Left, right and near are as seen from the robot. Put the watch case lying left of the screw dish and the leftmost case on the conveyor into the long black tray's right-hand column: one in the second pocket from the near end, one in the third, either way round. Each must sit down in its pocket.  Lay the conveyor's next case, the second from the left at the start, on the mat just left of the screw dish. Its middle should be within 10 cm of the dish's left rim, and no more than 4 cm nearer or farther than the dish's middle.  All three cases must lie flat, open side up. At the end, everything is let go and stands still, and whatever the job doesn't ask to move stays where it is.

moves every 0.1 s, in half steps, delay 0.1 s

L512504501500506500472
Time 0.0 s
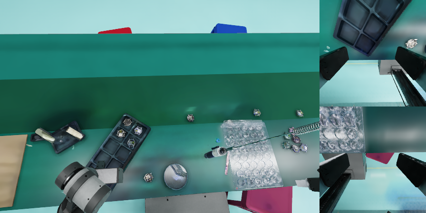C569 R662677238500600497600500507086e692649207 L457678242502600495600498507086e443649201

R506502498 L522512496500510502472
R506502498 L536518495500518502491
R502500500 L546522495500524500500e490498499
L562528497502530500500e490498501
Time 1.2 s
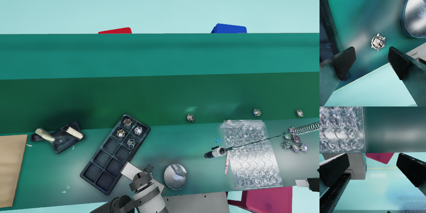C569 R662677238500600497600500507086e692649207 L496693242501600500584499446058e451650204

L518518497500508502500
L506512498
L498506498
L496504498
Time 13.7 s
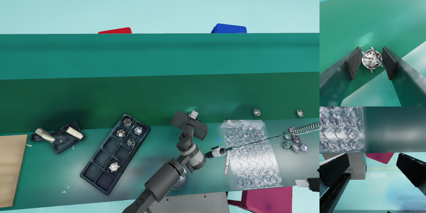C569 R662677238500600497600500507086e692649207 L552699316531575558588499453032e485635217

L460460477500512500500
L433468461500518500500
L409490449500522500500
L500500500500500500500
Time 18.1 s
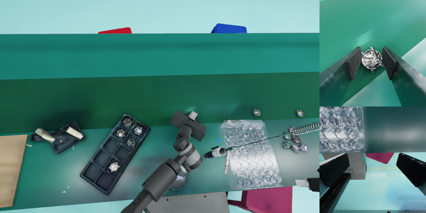C569 R662677238500600497600500507086e692649207 L553702316535574558586499449036e485636216

L490454493
L462460477500510500500
L433470461500518500500e392532490
L407490449500522500500e375534479
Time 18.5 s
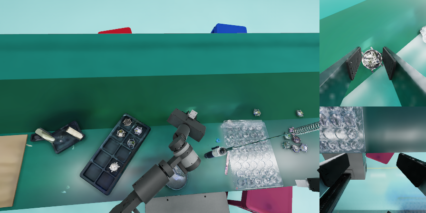C569 R662677238500600497600500507086e692649207 L545692311539574555582499443036e472639215

L398500442500526500500
L394506440498524500500
L396506440498524500500
L396506440498526500500
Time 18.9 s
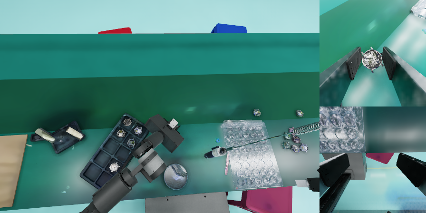C569 R662677238500600497600500507086e692649207 L523692298550573546568500427036e446643208

L394504440500526500500
L396504440500524500500e413484450
L396504440498524500500e425482450
L398504440498524500500
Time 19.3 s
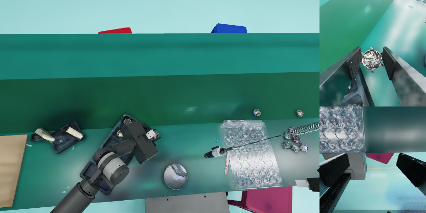C569 R662677238500600497600500507086e692649207 L501693285558574535551501414036e426639198

L398504440498524500500
L402508443498524500500
L408510447498522500500
L427512457498516498500
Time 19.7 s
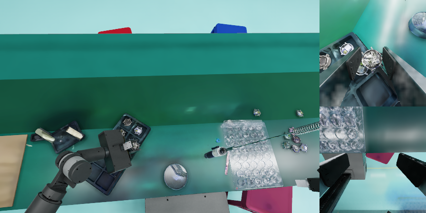C569 R662677238500600497600500507086e692649207 L479694273563574523533501406036e415634190

L442514466498512498500
L462514475500510500500
L477512486500506500500
L490506493
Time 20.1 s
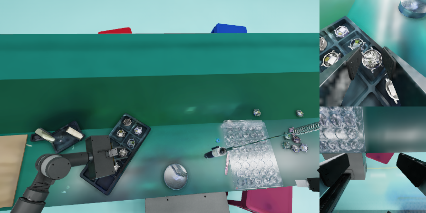C569 R662677238500600497600500507086e692649207 L470698267565574518526501403036e412632187

hold
hold
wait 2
L500506500
L500512500
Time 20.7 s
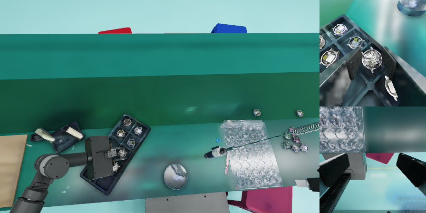C569 R662677238500600497600500507086e692649207 L470698267565574518526500403036e412633187

L502514500
L502514500
L500514498
L500512500
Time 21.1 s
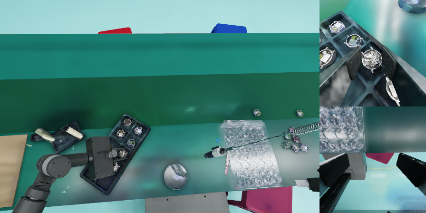C569 R662677238500600497600500507086e692649207 L470701267565574517526500403036e413634187

L500510500
L500510500
L500508500
L500504500
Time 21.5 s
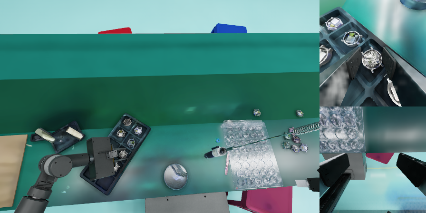C569 R662677238500600497600500507086e692649207 L470703267565574518526500403036e413635187

L500504500
hold
L500500500500502500514
hold
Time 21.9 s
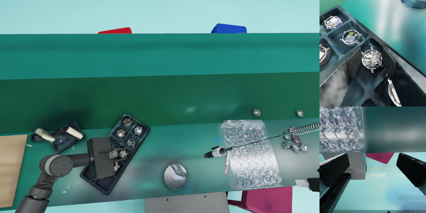C569 R662677238500600497600500507086e692649207 L470704267566573518526500403045e414635187

L500500500500500500494
L500500500500500500490
hold
hold
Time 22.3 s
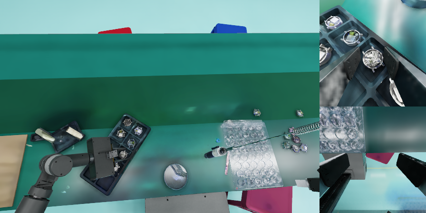C569 R662677238500600497600500507086e692649207 L470704267565574517525500403040e414635188

hold
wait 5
R489502515504500500472 L500490500
R478504530508500501472 L500480500
R465508546514500501492e507484513 L500468500
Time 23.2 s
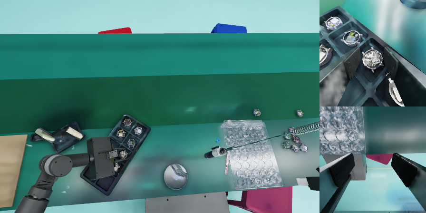C569 R660678241500600499600500506061e692649208 L470702267565574517525500403040e413634187

R456510559520500501500e505482514 L500456500
R444510576524500502500 L498458500
R431512589528500502500 L498464500
R427514593528498502500 L500474500
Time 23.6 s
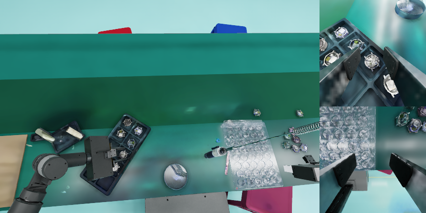C569 R647681258499598517600500506059e689647212 L470693266565574517525500403040e411631187

R429514591528498502500 L500484500
R429514591530500502500 L498494500
R427514593528500502500 L500498502
R427514591528498502500
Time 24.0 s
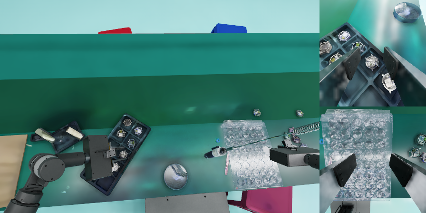C569 R632684278497592538600500507059e681647215 L470691267565574517525500403040e410630187

R429512591530498502500
R429512591528500502500
R427514591528500502500
R432518585528498502500
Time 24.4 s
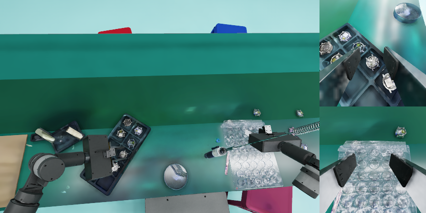C569 R616687298496582557600501507059e672647218 L470691267565574517525500403040e410630187

R436520580526498502500
R447522564520498501500
R458524549514498501500
R474520532510500501500
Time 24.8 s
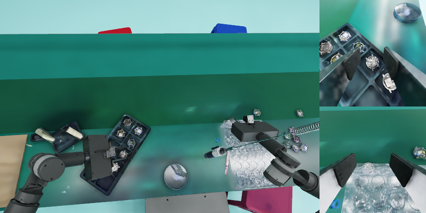C569 R605692313494572569600501508059e664647219 L470691267565574517525500403040e410630187

R483514519508500501500
R491508509
hold
hold
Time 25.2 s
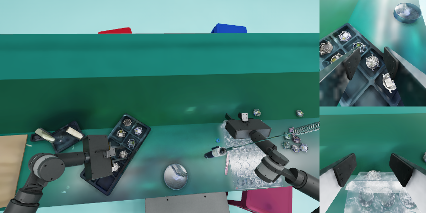C569 R603694316494569572600501508059e661647219 L470691267565574517525500403040e410630187

hold
R500508504500502500500
R501518508500504500500
R501528510500504500500
R501534510500504500500
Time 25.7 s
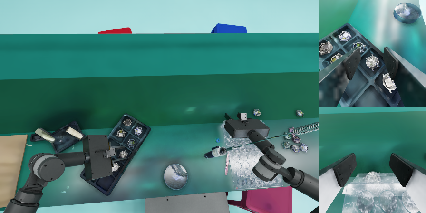C569 R603697317496569572600501505059e659648219 L470691267565574517525500403040e410630187

R500530506
R498524502
R500518498
R500512496
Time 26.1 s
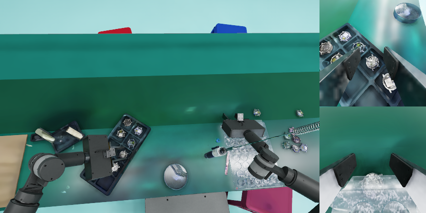C569 R603703318496569572600501504059e657648218 L470691267565574517525500403040e410630187

R501508492
R499504488
R501502486
R501502484
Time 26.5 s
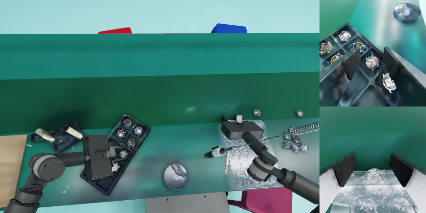C569 R602704316496569572600501505059e658650217 L470691267565574517525500403040e410630187

R501502484
R501500484
R501500484
R501502484
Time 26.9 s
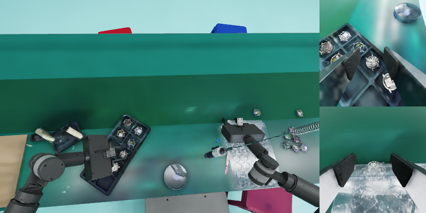C569 R602703312496569572600501505059e659651215 L470691267565574517525500403040e410630187

R501504488
R503504492
R502502494498502500471
R500502498498502500471
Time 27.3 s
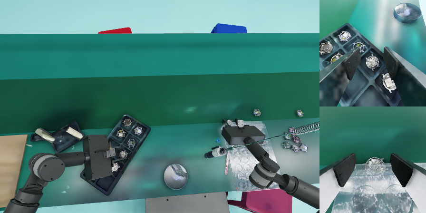C569 R604703311497569572600500504045e660652214 L470691267565574517525500403040e410630187

R498502498500500502486
R498502498500500502486
R500502498500500500486
hold
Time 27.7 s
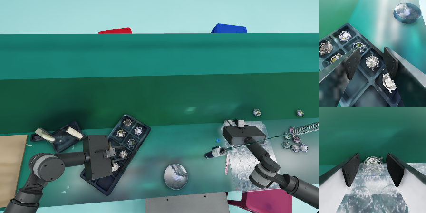C569 R603703311497569573600500505045e660652215 L470691267565574517525500403040e410630187

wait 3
R498498500
R498494502
R499496512
R501498520
R498498522
R498498522
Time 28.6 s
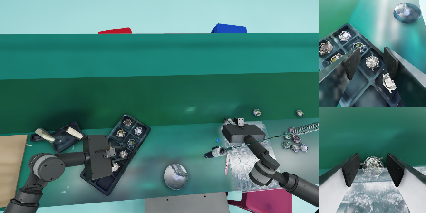C569 R603703314497569572600500504045e659650216 L470691267565574517525500403040e410630187

R498498522
R498498522
R497474512
R498452502
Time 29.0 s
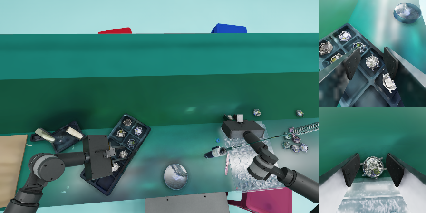C569 R602701317497569572600500505045e659649218 L470691267565574517525500403040e410630187

R493452465500488502490
R485458431498480500490
R485480403498474500490
R480496384500468500490
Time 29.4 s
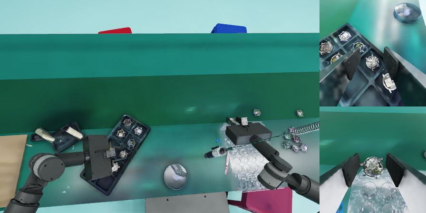C569 R598691304485569571598501519045e666651215 L470691267565574517525500403040e410630187

R483506380500470498490
R479504380500470500490
R475504380500470500490
R471504382498472500490
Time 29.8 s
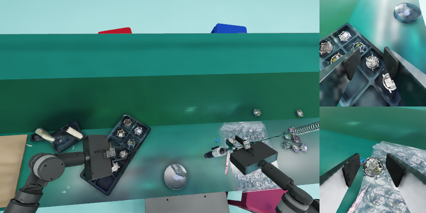C569 R593692277469569566591501542045e677657204 L470691267565574517525500403040e410630187

R462502385498476500490
R458502387500476500490
R446502392500474500490
R435502397500472500490e477524462
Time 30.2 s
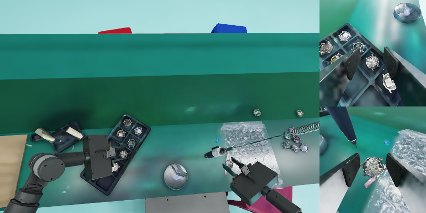C569 R584692253458569558581501558045e679660197 L470691267565574517525500403040e410630187

R411500423500466500490e461516489
R392502448498462500490
R382500473500460500490
R376498489500460500490
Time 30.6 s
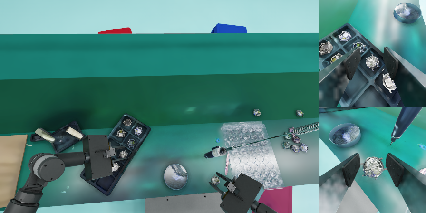C569 R562693240443570544561500579045e669660200 L470691267565574517525500403040e410630187

R376498493500464502490
R376498495500468502490e420470548
R376502497500470500490
R374502497500472502490
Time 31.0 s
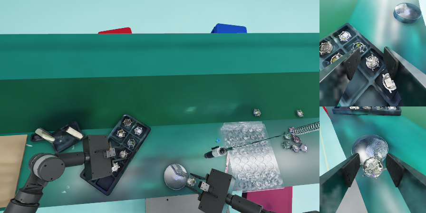C569 R535694239434570528539500592045e652653211 L470691267565574517525500403040e410630187

R382504497500474502490
R390506498500476500490e411424544
R410510497500482500490e421426536
R428512501502486500490
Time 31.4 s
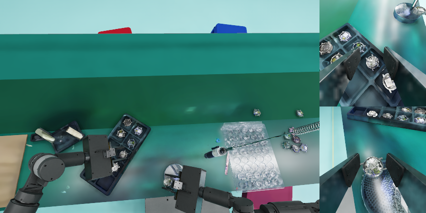C569 R512696239430570516522500597045e635642218 L470691267565574517525500403040e410630187

R450512498500490500490
R468508498500494502490
R486506499e485474511
Re495476514
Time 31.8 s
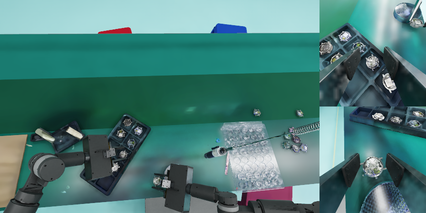C569 R504698238429569512517501599045e626636218 L470691267565574517525500403040e410630187

hold
hold
hold
hold
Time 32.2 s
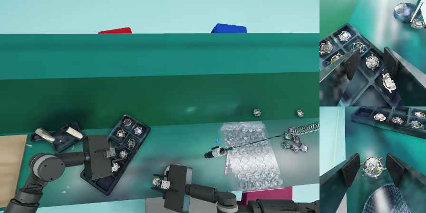C569 R504698238429569512517500599045e625634219 L470691267565574517525500403040e410630187

hold
R500506500
R500512500
R500516500e491482507
R498516500e489476509
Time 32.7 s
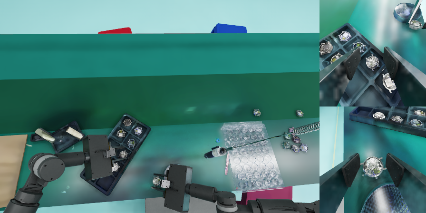C569 R504701238429569512517501599045e625633219 L470691267565574517525500403040e410630187

R498512502
R500512502
R500510500
R500508500e492484505
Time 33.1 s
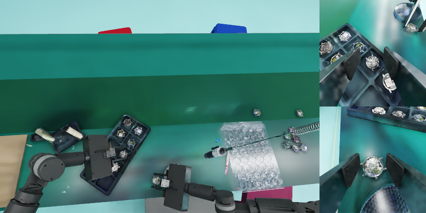C569 R504703239429569512517500599045e624631220 L470691267565574517525500403040e410630187

R500506500e491480507
R500504500
R500502500500500500514
R500502500500500500511
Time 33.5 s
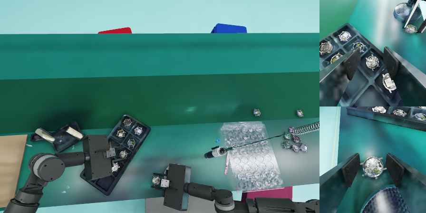C569 R504704239429569512517500599054e623629221 L470691267565574517525500403040e410630187

hold
hold
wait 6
R500490500
R500480500
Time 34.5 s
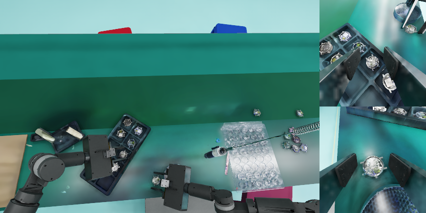C569 R504704238429569512517500599056e623629221 L470691267565574517525500403040e410630187

R500466500
R500454502
R502456502
R502462502
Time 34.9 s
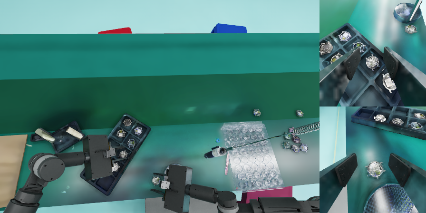C569 R504696238429569512516500599056e624625224 L470691267565574517525500403040e410630187

R500476502
R500486502
R500492500e502510496
Re502514494
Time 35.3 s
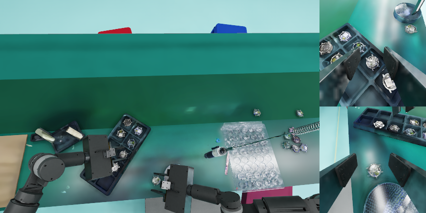C569 R504691238429569512516500599056e625624225 L470691267565574517525500403040e410630187

hold
hold
hold
hold
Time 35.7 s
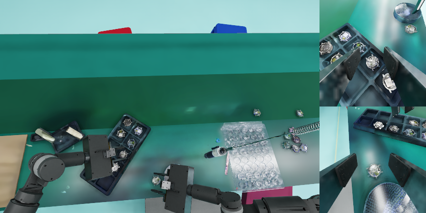C569 R504691238429569512517500599056e625625225 L470691267565574517525500403040e410630187

hold
hold
hold
hold
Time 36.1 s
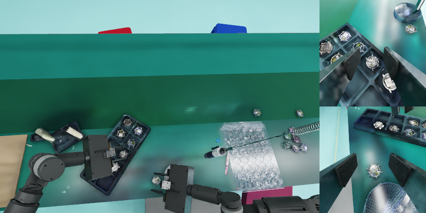C569 R504691238429569512517500599056e625625225 L470691267565574517525500403040e410630187

hold
hold
hold
hold
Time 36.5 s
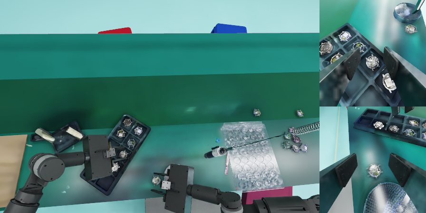C569 R504691238429569512517500599056e625625225 L470691267565574517525500403040e410630187

hold
